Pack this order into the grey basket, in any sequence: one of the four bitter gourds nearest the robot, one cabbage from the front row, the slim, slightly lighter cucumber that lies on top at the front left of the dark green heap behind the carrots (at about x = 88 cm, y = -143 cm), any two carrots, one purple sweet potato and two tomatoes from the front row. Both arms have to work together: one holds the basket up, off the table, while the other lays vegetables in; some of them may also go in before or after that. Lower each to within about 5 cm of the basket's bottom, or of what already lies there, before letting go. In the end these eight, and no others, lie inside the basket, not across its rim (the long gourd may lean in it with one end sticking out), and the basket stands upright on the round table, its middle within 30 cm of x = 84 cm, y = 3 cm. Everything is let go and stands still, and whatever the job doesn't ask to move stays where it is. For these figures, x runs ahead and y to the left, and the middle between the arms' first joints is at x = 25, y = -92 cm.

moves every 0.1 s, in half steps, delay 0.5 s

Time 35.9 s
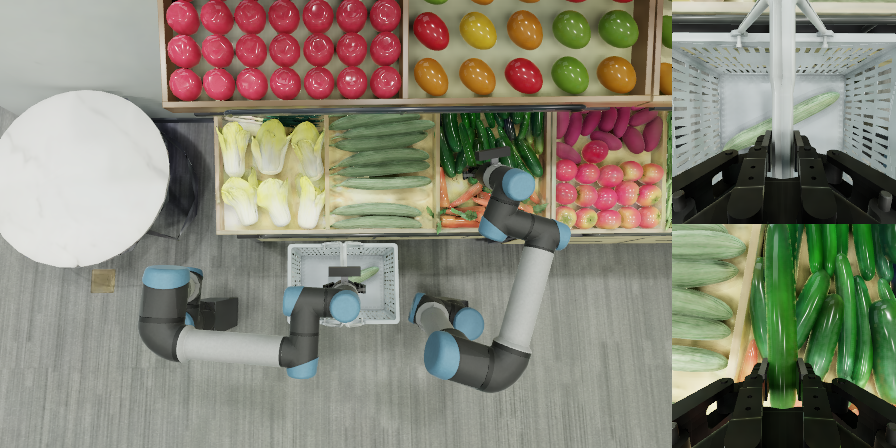C582 R612809340493591541599500517022 L506818247500598518600500500018

R487498492500494500490
R449494467501478494490
R400492430504456488490
R353492389507434481490
R330494351509418477490
R325500319512406475490
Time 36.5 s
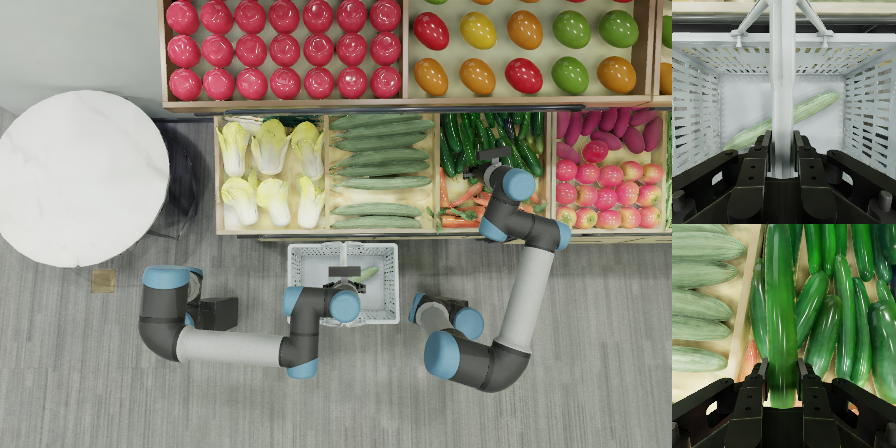C582 R611809340493591542598500518022 L506818247500598518600500500018

R338508295514400474490
R359518284515398473490
R388526286517402474490
R417532301516410477490
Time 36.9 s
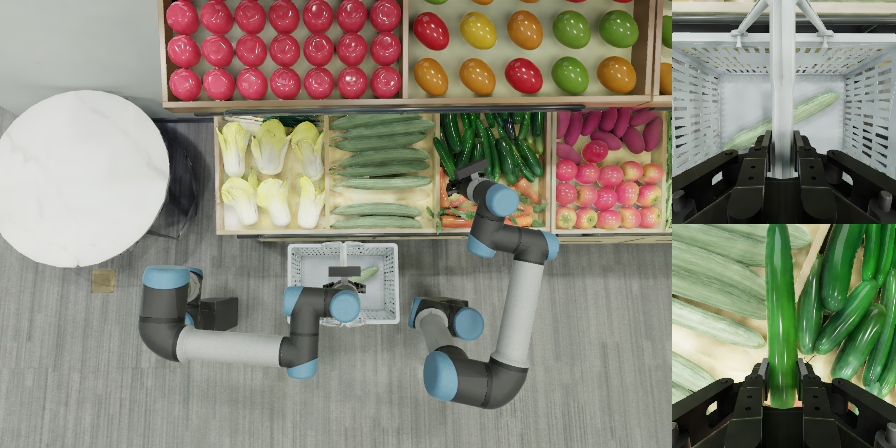C582 R589807323487590541585489551022 L506818247500598518600500500018

R443532329517422482490
R465530369513440487490
R484522419509462492490
R494512463502482496490
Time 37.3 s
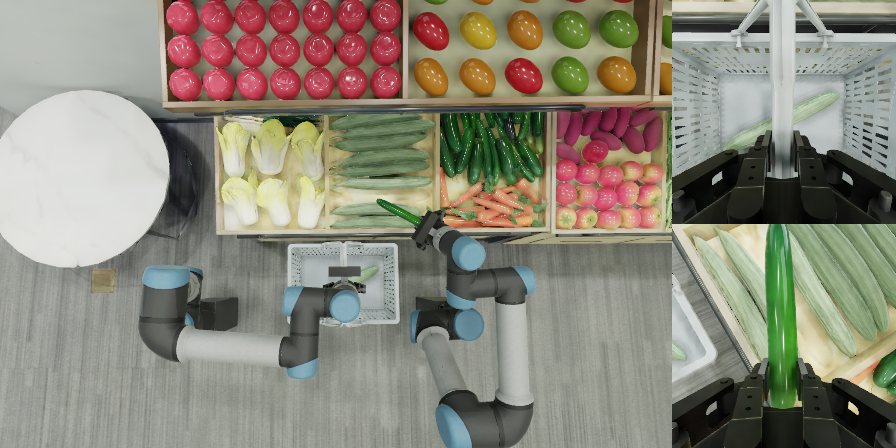C582 R562809285476589538536471589022 L506818247500598518600500500018

R498506489
R499504498
R499504498
hold
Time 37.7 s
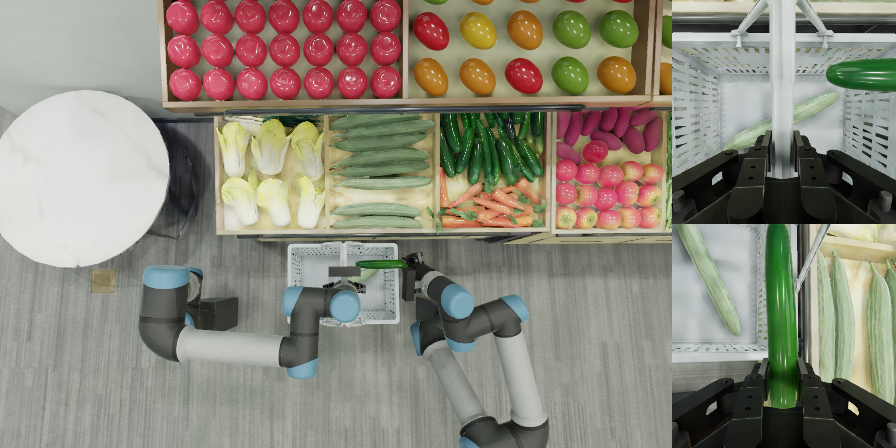C582 R554814260469588535495462592022 L506818247500598518600500500018

hold
hold
hold
R494512506497502499490
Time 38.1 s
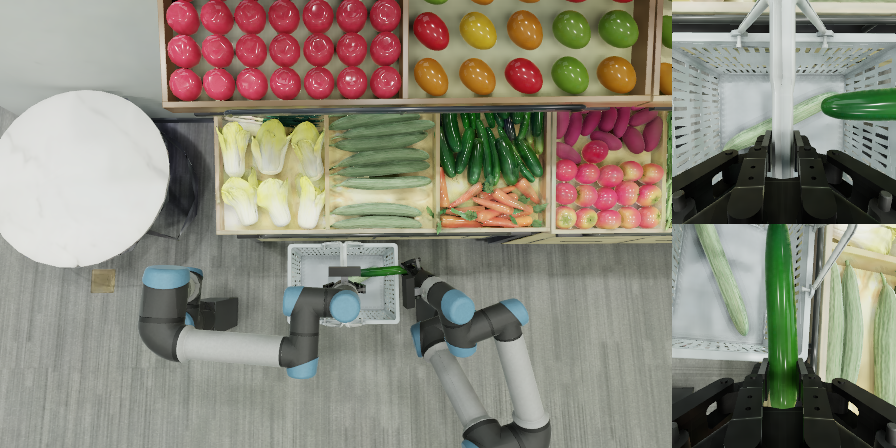C582 R554814259469589534493462592022 L506818247500598518600500500018

R475544520493506500490
R449588535486510500490
R424636537478514500490
R411670521474516498490
R407692498475518495490
R416694472477518491490
R434678455482516491490
R455644451486514493490
